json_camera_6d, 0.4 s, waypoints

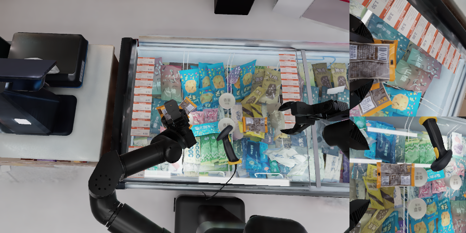R 465 20 1002, -42 22 88, 3 -97 25, 86. L -13 -7 1064, -23 -32 92, 90 -43 8, 66. Camera 1078, 0 -24 -97
{"right": {"position": [0.465, 0.020, 1.002], "rotation": [-0.905, -0.132, -0.404, 0.028, -0.967, 0.254], "gripper": 0.086}, "left": {"position": [-0.013, -0.007, 1.064], "rotation": [-0.369, -0.846, -0.386, 0.901, -0.427, 0.076], "gripper": 0.066}}

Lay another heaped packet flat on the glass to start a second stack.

{"right": {"position": [0.494, 0.045, 0.964], "rotation": [-0.714, -0.357, -0.603, 0.139, -0.916, 0.377], "gripper": 0.086}, "left": {"position": [0.007, -0.024, 1.022], "rotation": [-0.242, -0.901, -0.361, 0.957, -0.282, 0.061], "gripper": 0.055}}
